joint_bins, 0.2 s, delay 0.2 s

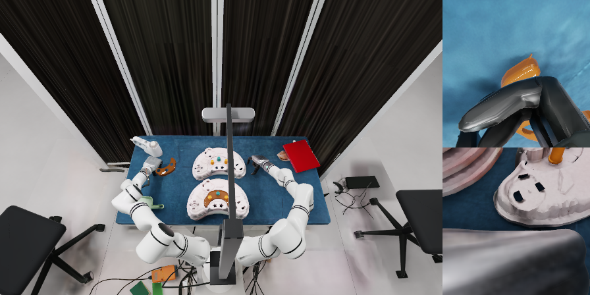R joints 48 -99 37 -38 16 -12 -90, 530 -180 18, -20 61 -77, 97 24 -7, 74, tips -19 82 133, -29 142 144, -35 81 101, -52 80 94, -58 82 63. L joints -46 -89 13 -35 82 38 -24, 507 396 13, -1 -19 -98, 96 -28 4, 37, tips 10 89 127, 24 120 146, 29 81 93, 42 77 76, 60 72 74. Camera -174 23 1278, 56 -1 -83, 1 -100 2

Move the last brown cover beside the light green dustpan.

128 128 128 128 128 128 128 200 128 128 128 128 128 128 128 128 128 128 128 128 128 128 128 125 140 122 107 118 124 145 40 128 128 128 128 128 128 128 128 128 128 128 128 128 128 128
